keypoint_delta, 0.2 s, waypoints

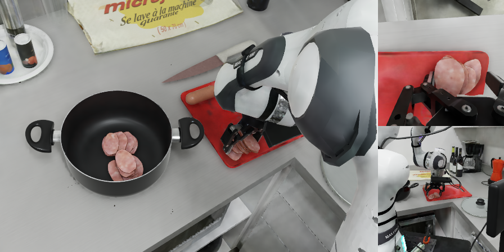R 216 841 541, -13 99 -9, -86 -16 -49, 87. Camera 857, 9 81 57, 99 -10 0

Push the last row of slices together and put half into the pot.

R490503496520494511511509506
